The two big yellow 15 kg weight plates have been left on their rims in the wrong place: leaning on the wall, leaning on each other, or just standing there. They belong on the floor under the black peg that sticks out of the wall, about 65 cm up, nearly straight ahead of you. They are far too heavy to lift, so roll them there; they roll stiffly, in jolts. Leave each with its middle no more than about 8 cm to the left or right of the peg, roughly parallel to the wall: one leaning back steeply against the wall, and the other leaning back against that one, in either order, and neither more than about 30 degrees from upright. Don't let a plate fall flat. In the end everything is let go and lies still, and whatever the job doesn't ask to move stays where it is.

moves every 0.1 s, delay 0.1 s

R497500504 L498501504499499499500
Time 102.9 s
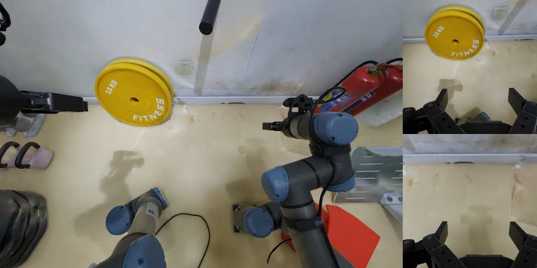C566 R575652328500589546600500500088 L427575301500588548600501499088

R493499507500499501500 L497503509499498497500
R485499517501497503500 L492507519497496494500
R479498523502495504500 L489510526496494492500
R470498533502493505500 L483515538493492489500
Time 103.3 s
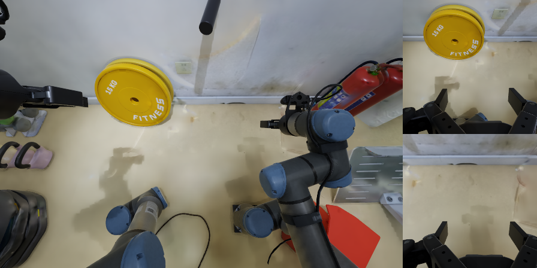C566 R572652331497588547600502502088 L425576305503589546600496502088

R464498538502491506500 L480518544492490487500
R454500546502489507500 L474524553490487483500
R449502550503488508500 L471528556488485482500
R445504552504488509494 L468531557487483481495
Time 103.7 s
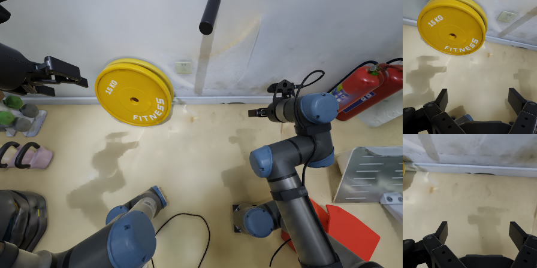C566 R558652345485587548599509514088 L417584321513592537596479517088

R445505551504488509494 L467533556487483481495
R443507549504487509493 L465535553487483481494
R442509548504486509500 L464537552487483482500
R441512545504486509500 L463539549486483482500
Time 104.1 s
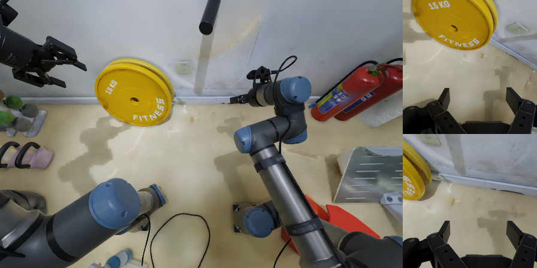C566 R537655363468582548594520530081 L404596342529592527583462541082

R441514544504486509500 L462541548486482482500
R440516541505485509500 L461543545486482482500
R439519540506485509500 L461544543485482483500
R438522536506484509495 L461546540485482483495
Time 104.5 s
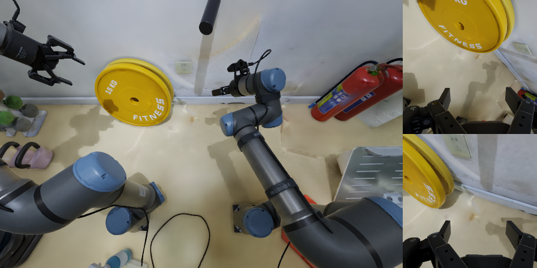C566 R515660379450574545584528547081 L390611359544588519561455565081

R438524534506484509495 L460548539484482483500
R438528529506483510493 L460550536484482483494
R437531526507483510500 L460551535484482482500
R438535521507483510500 L461552532484482483500
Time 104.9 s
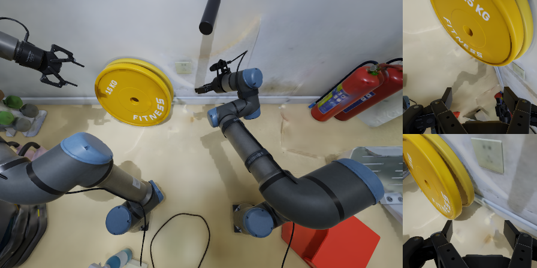C566 R492669390433564538568533565074 L375629372559579514534460585076

R438538519508483510500 L460554530484482483500
R440542513508482510500 L461556527483482483500
R441545509508482510500 L461557526483482483500
R448544505507484509500 L463559524482483483495
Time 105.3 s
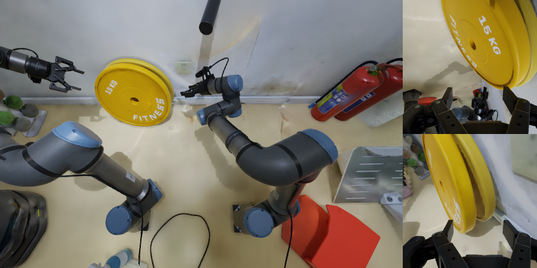C566 R470683396418551527547533582073 L361649383572568514505474596075

R454543503506486508500 L464560523482483483495
R464534503505490506500 L467562521482483483495
R469529504504492505500 L468563521482483483500
R479517505502496503500 L474561518483485484500
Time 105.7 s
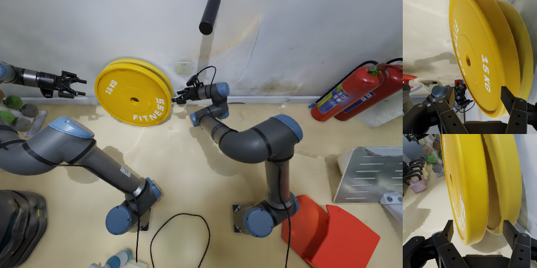C566 R454698397410541516530531590073 L348671391582554517481498598070

R485512505 L479556517484487486500
R494504503 L489545515488490489500
R497503502 L494538515490492491500
L501524512495495495500
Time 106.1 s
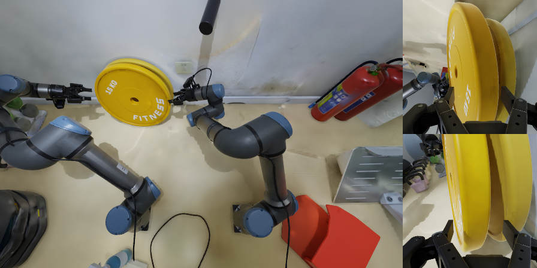C566 R449702399409539514527530591073 L342690397588543522468520592070

L504516510497498497500
L505506505
L502502503
hold
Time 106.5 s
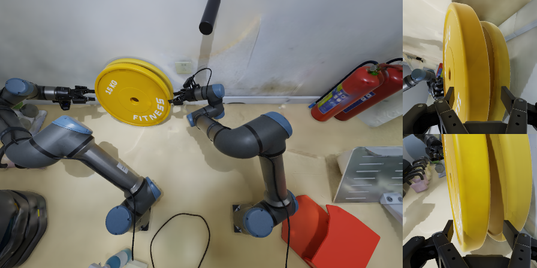C566 R449702399409539514527530591073 L342695400589540523466525591070

hold
R498501498 L502502499
R496503496 L505503498
R492505495 L510506497499500500500
R489507495498500500500 L512505498
R487508497 L514506500
